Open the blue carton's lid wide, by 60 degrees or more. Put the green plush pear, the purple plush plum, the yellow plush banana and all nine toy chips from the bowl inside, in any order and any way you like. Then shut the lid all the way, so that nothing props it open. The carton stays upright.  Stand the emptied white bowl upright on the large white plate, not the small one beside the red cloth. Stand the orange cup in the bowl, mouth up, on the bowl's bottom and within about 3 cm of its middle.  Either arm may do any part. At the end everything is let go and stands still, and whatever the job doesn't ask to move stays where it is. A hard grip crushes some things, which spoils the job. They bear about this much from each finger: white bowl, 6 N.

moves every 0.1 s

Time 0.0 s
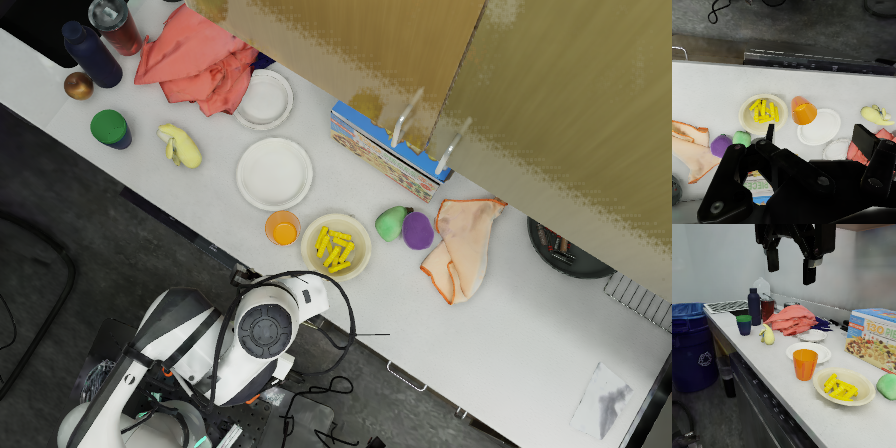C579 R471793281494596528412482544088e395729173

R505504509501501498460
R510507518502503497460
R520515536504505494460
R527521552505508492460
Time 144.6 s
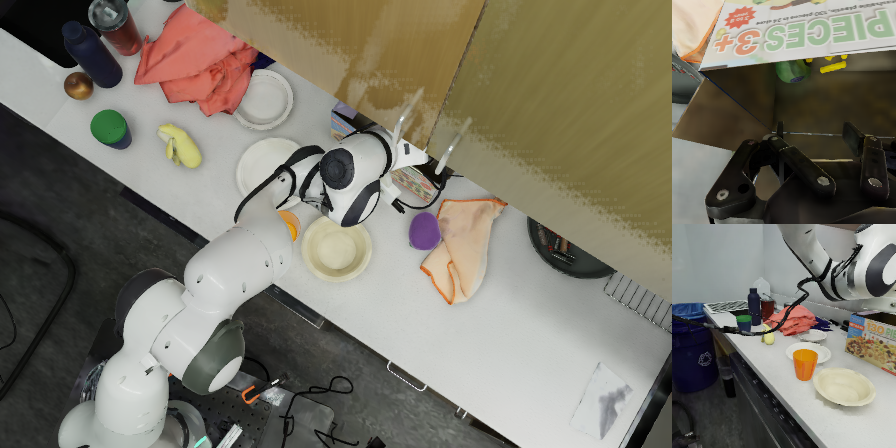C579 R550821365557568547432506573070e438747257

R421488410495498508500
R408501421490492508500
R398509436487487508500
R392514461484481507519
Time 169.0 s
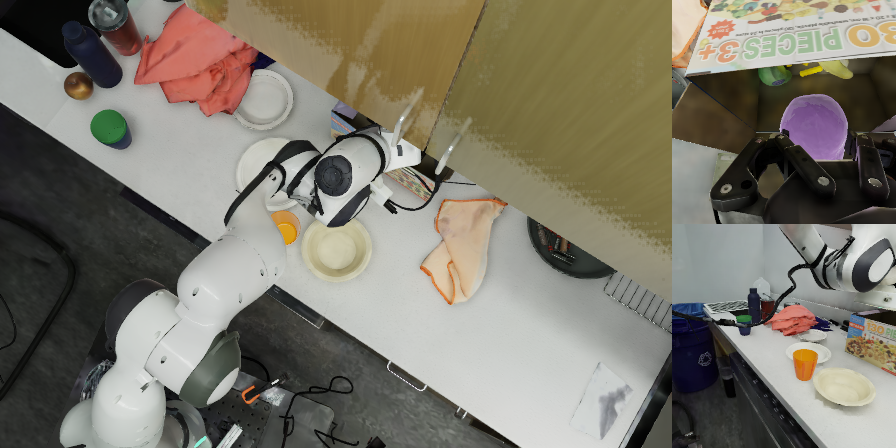C579 R544823369549570551428500569059e439746255

R516559525488501512490
R511548520487501513490
R509540517487501513490
R508530515490501510490
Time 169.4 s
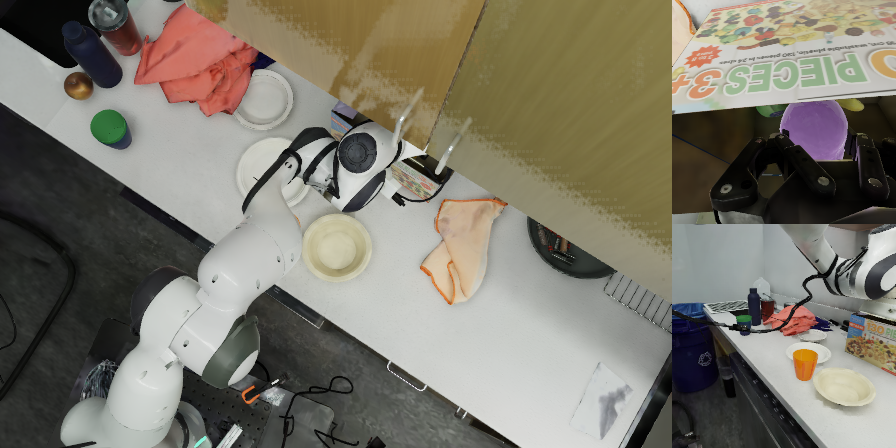C579 R546837371540582542428500569059e445755261

R506524513492501508490
R505517512495501505518
R503513510497501503518
R502509508498501502518
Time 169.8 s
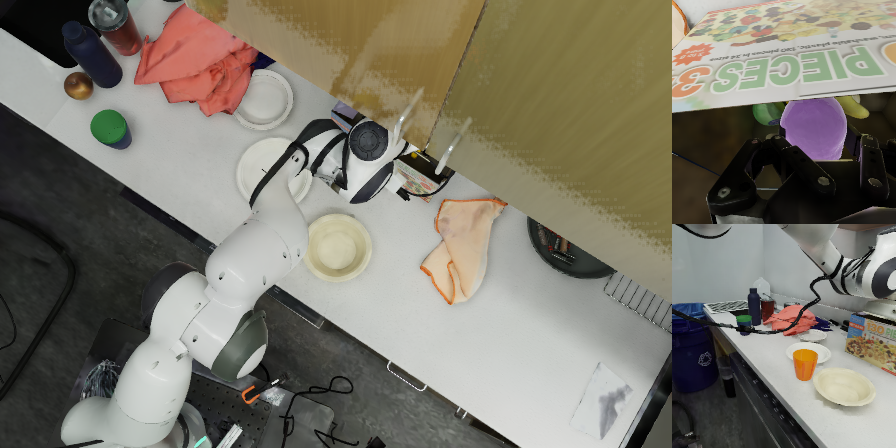C579 R547840373537585538428500569070e447760263

R501508506498501502511
R500508505498501502500
R500508505498501502500
R501506505
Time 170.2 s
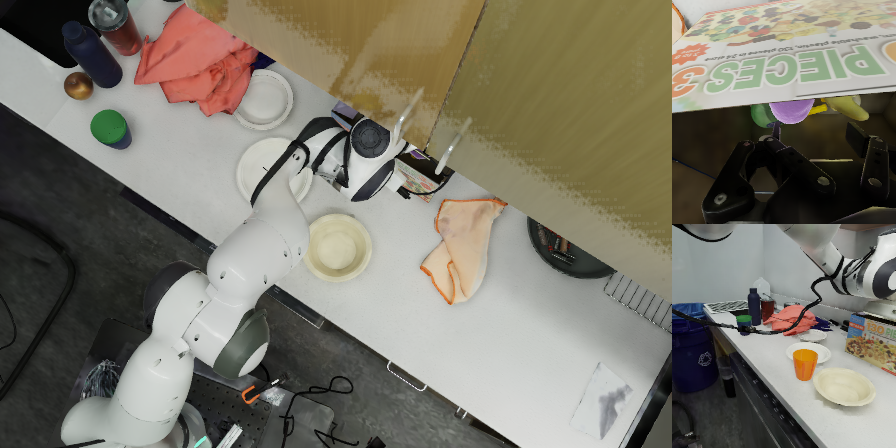C579 R547841374536586537428500569077e448761264

R501504504
R501502503
hold
hold
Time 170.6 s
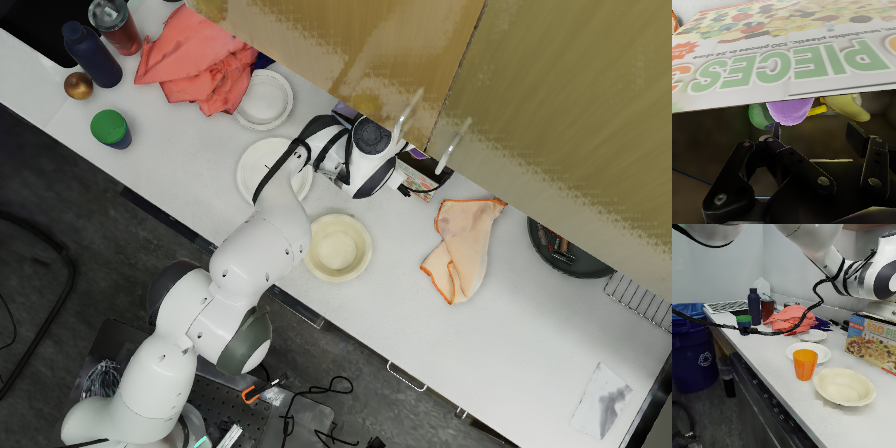C579 R548842375536586537428500569077e448763265

R500499499
R499499498
R499499498
R499499498
R499499498
R499499498
R499499498
R499500498
R499499498
R499500498
R499500498
R499500498
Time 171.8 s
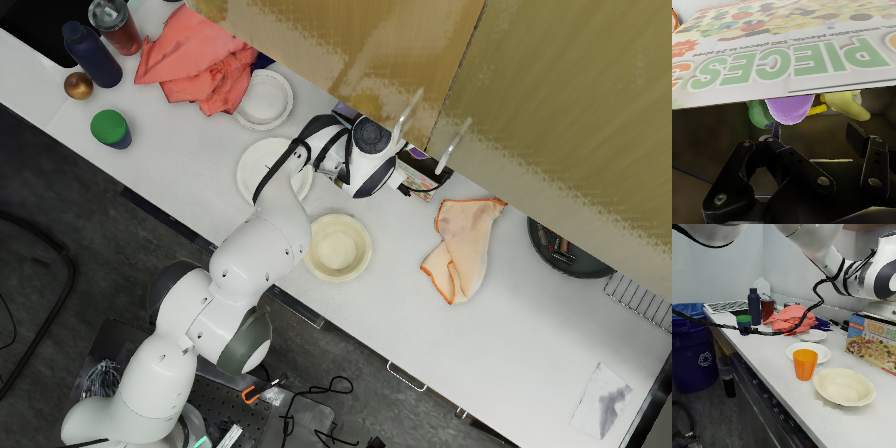C579 R548842375536586537428500569077e448763264

R499500498
R499500498
R498491497504500497500
R498481497507500494500
R497467496513500489500
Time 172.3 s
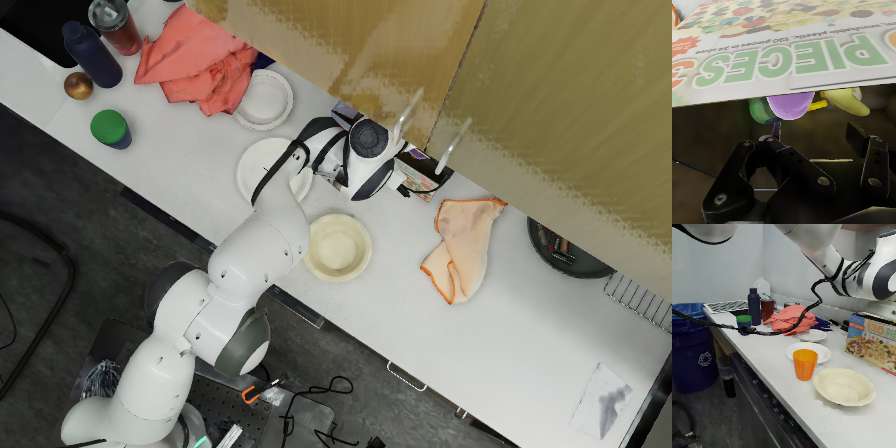C579 R548839375539583540428500569077e447761263

R494458493516500486500
R488452490520499487460
R483449486522497489460
R480447486524496492460
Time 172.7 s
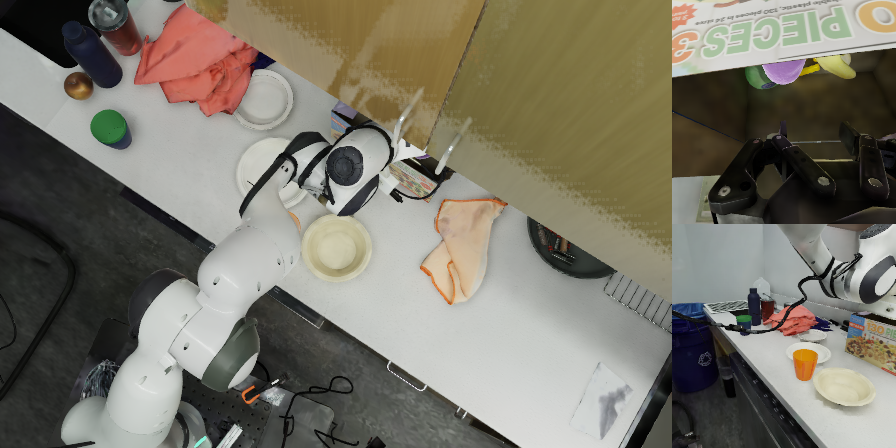C579 R546825376548567557427495568058e445752258

R480445485524494494460
R485441486525496495460
R489438489525498496460
R495435494525502498465
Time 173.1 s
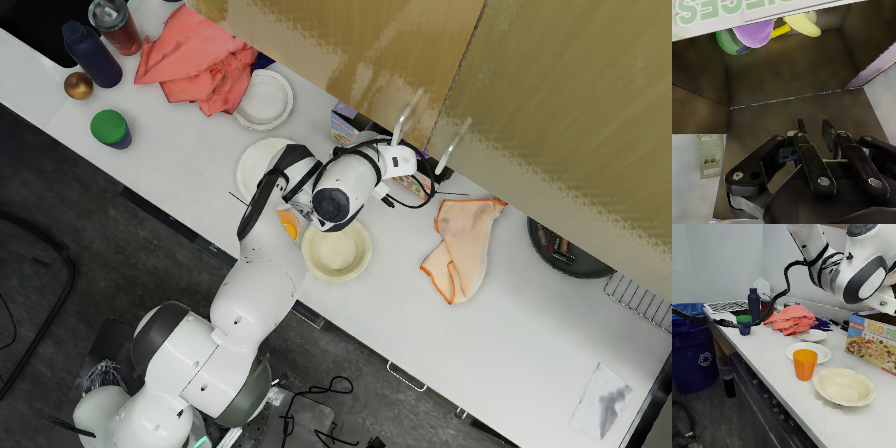C579 R539807375548547574424480562021e450745245

R499435500525504500475
R503433505525506502484
R506432508526507504494
R515440514524507504500
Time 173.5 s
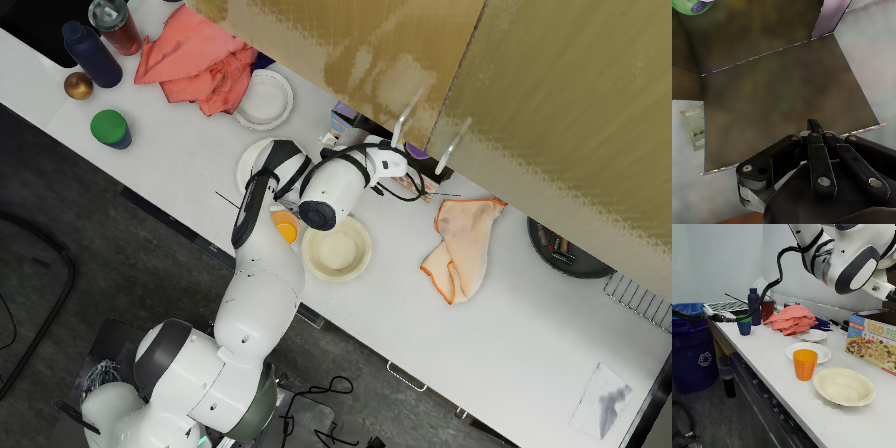C579 R535788379549530582426465557000e452744241

R525447519522507504500
R539464528516506503500
R551479535511506502500
R552496534507505502500
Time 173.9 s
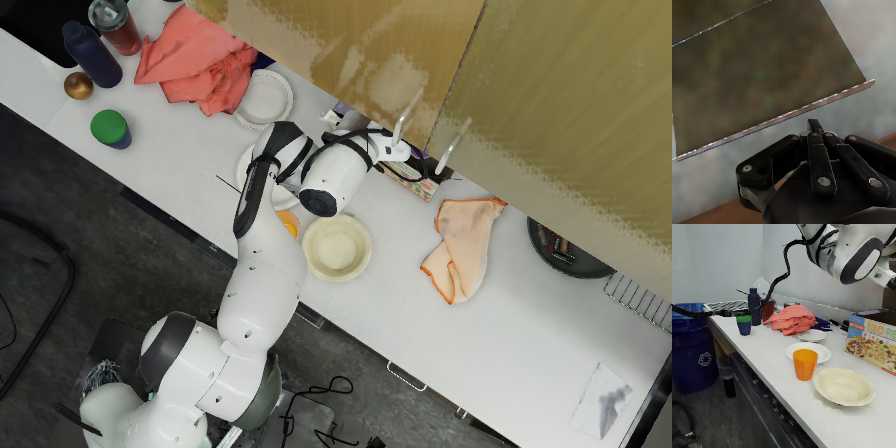C579 R538777386550520584428456554000e453748244

R549507530504505502500
R537515517501504501500
R528519504498504500500
R511522486491502498500
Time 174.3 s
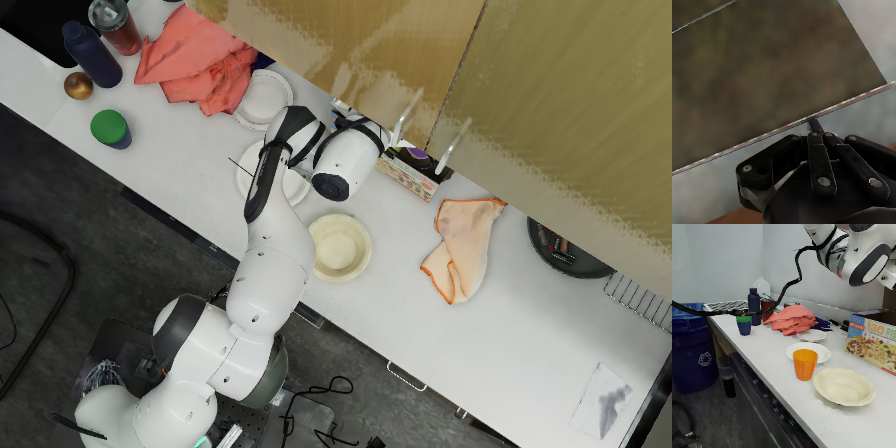C579 R543778392551520584428456554000e454753250

R499529471483500498500
R489538459477498497500
R482546451472497498500
R479556448469496498500
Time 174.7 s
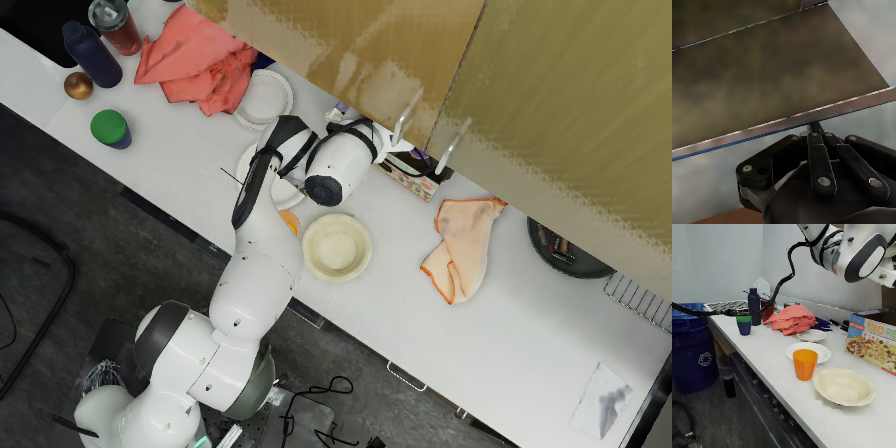C579 R538785386549533581424470558000e449746247

R480557447470496498500
R482551451472495497500
R483546456473494496500
R487542464475493497500
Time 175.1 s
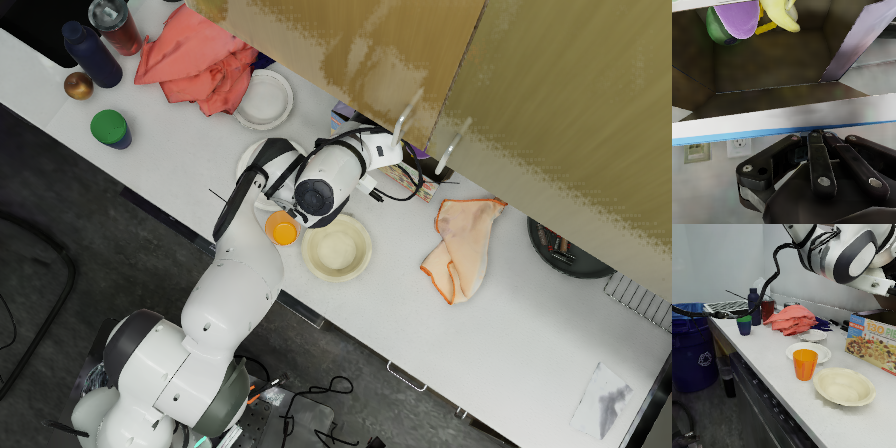C579 R530802375544554572420487559000e442739243

R490539471477492497500
R495534479482494499500
R499531484485496500500
R502529489489497501500
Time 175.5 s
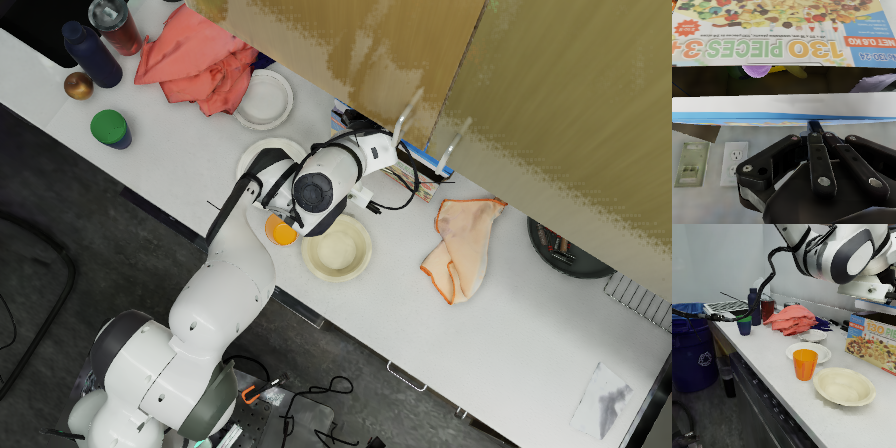C579 R526814369539567562417497555000e438736243

R503527493491498501500
R505523496494499501500
R507520498496499500500
R508513501
